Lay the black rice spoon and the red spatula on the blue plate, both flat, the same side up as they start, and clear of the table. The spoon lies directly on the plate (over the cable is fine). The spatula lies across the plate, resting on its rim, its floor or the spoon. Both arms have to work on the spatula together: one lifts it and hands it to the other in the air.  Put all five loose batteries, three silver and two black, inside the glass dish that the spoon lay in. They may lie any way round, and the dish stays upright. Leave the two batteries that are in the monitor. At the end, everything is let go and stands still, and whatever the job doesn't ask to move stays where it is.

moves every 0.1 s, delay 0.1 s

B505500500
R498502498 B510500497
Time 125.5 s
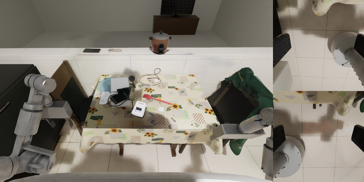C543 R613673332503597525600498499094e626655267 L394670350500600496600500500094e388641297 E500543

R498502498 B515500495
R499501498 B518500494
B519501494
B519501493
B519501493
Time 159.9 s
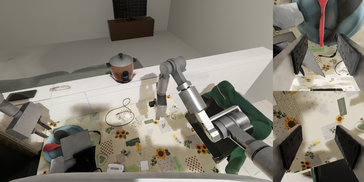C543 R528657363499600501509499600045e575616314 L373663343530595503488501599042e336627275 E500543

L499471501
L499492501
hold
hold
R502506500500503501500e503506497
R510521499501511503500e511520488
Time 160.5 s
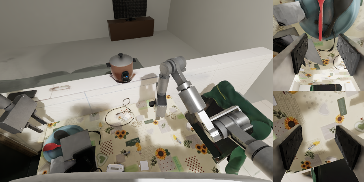C543 R528659363499600500510500599045e577620311 L372655344529596504488499599042e335622279 E500543

R522540497501520506500e522537476
R535556493501529507500e531549464
R546563489501535506500e536553453
R556564483501537505500e538551445
R562560478501535503500e538545441
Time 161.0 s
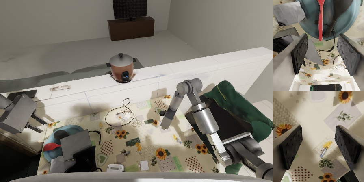C543 R548686358489599508562501578045e590639294 L372655344529596504488500599042e335622280 E500543

R560550476502531501500e534535443
R551538477502525500500e528525452
R533522484501515499500e517514470
R513509493500505500500e506505489
R502501499
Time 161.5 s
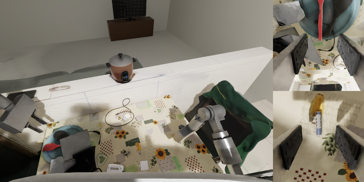C543 R569703349493599513587500550045e603653273 L372655344529596504488500599042e335622279 E500543

hold
hold
hold
R499506502500499499489
R498511504500497499489
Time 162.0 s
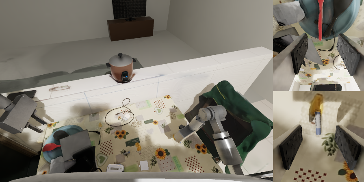C543 R569703350492599514586500550039e603653272 L372655344529596504488500599042e335622279 E500543

R497513504500497500495
R497513504500497500500
R498513502
R498514501
R498514502
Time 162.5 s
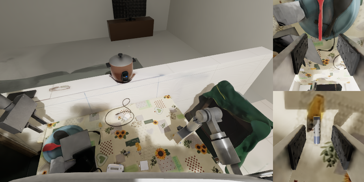C543 R568710352492599514584499554035e603653272 L372655344529596504488500599042e335622279 E500543

R499508501
R499502500500499500466
R500500500500499500466
R500500500500500500485
R500500500500500500492
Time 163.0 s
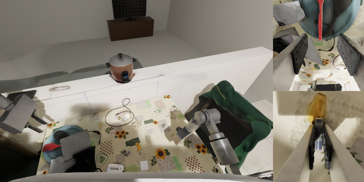C543 R568713352492599514584499554009e602653272 L372655344529596504488500599042e335622279 E500543

R500500500500500500492
R500500500500500500492
R500489500
R500477500
R500468500
R500465500
R499467501
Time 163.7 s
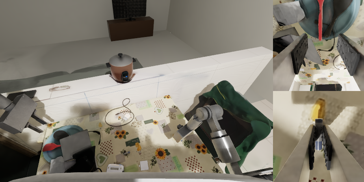C543 R568701351492599513584499555009e602652275 L372655344529596504488500599042e335622279 E500543

R499470502
R500482501
R500496501
hold
hold
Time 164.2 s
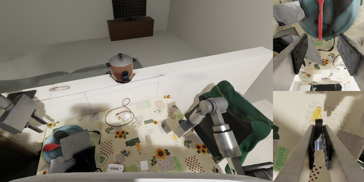C543 R568693352492599514584499555009e601650280 L372655344529596504488500599042e334622278 E500543

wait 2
B501501506
B500502511
B500503516
B500504519
B500504520
B500504520
B500504521
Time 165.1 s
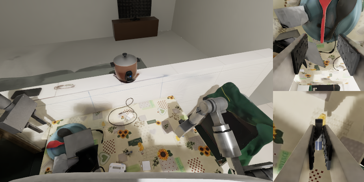C543 R566693353492599514583499556009e601650280 L371655343529596504487500599042e334622278 E500543

B500504521
B501505521
B501505521
B501505521
B500504520
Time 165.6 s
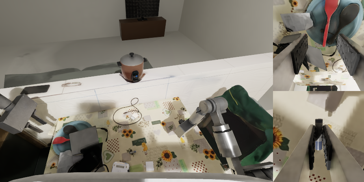C543 R565692358492599514582499557009e601648285 L370654345529596505486500599042e334621279 E500543

B500504520
B500504521
B500505521
B500505521
B500505521
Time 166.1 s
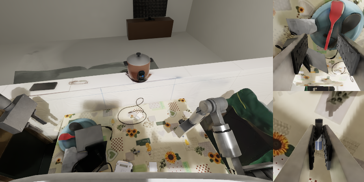C543 R568690356492599514582499557009e604647283 L373652343529596504486500599042e336620278 E500543

B500504521
B500504520
B501504521
B501504520
B501505521
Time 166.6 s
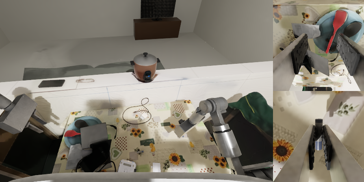C543 R568693352492599514583499555009e602650279 L372655343529596504488500599042e335623278 E500543

B500505521
B500505521
B500504521
B500504521
B500504521
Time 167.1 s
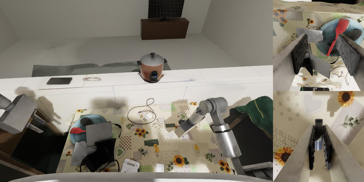C543 R567694353492599514583499556009e602651281 L372657342529596504487500599042e335624277 E500543

B500504520
B500504520
B500504521
B500504521
B500505521
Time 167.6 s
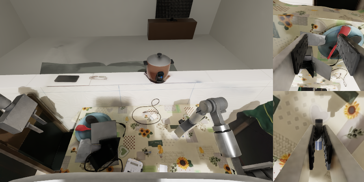C543 R567691355492599514583499556009e602648282 L372653343529596504487500599042e335621278 E500543

B500505521
B500505521
B500504521
B500504521
B500504520
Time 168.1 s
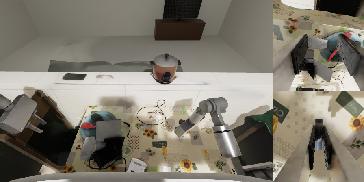C543 R565694353492599514583499556009e600651280 L370656343529596504487500599042e333624278 E500543

B500504520
B500504520
B500504521
B500504521
B501504521
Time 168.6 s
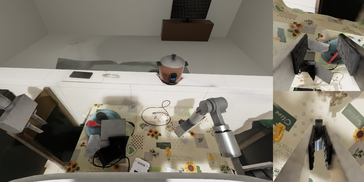C543 R566693355492599514582499557009e602650283 L371655342529596505486500599042e335622277 E500543

B501505521
B501505521
B501505521
B501504521
B501504521
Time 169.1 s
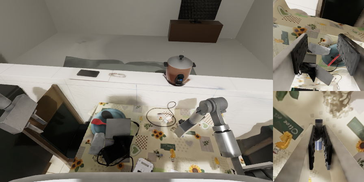C543 R565690352492599514583499556009e600647280 L370653342529596504487500599042e333620277 E500543

B501504520
B502504520
B502504520
B502504521
B502504521
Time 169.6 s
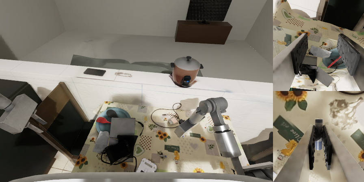C543 R569689353492599514583499555009e604646280 L374651343529596504488500599042e337619278 E500543

B502504521
B502504521
B502504521
B502504521
B502504521
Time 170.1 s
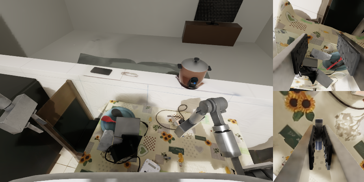C543 R567691354492599514583499556009e602648282 L372653344529596504487500599042e335621279 E500543

B502504521
B502504521
B502504521
B502504520
B502504520
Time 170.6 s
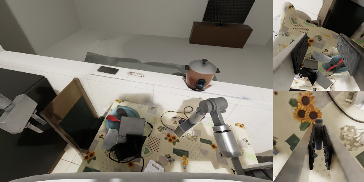C543 R566693360492599514582499557009e602650287 L370655346529596505486500599042e335622281 E500543

B502504520
B502504520
B502504521
B502504521
B502504521
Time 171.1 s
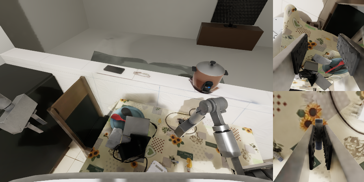C543 R568689356492599514582499557009e604646284 L373651343529596505486500599042e337618278 E500543

B502504521
B502504521
B502504521
B501504521
B501503520
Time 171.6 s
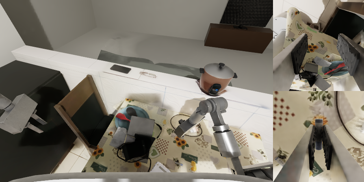C543 R570690359492599514583499556009e605647286 L375653348529596504487500599042e338620283 E500543

B501504521
B501504520
B501504521
B501504521
B501503515
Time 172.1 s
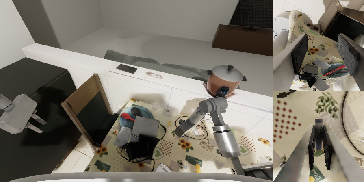C543 R570690359492599514583499556009e605647285 L375653348529596504487500599042e338620284 E500543

B501502509
B500502505
hold
hold
hold
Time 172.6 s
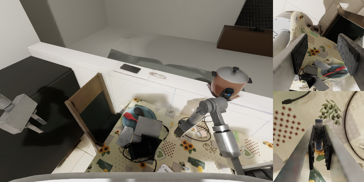C543 R571690358492599514584499555009e605647285 L376653349529596504488500599042e338620285 E500543

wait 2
R499501506e499498503
R496504525503501501492e495495510
R493507547506501501492e491490519
R492509562508501500492e487485526
R492508568509501499492e485481529
